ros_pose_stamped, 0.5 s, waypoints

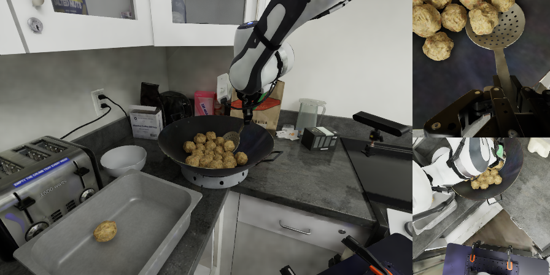R 629 -100 197, 24 -26 -94, 82 -45 34, 17. Camera 47 362 492, 80 -39 -46, -44 -90 1
pose: {position: {x: 0.6290, y: -0.1002, z: 0.1973}, orientation: {x: 0.852, y: 0.492, z: 0.041, w: 0.174}}
gripper: {position: 0.0175}

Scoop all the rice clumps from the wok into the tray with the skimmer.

pose: {position: {x: 0.6289, y: -0.0868, z: 0.1893}, orientation: {x: 0.873, y: 0.472, z: 0.079, w: 0.090}}
gripper: {position: 0.0000}
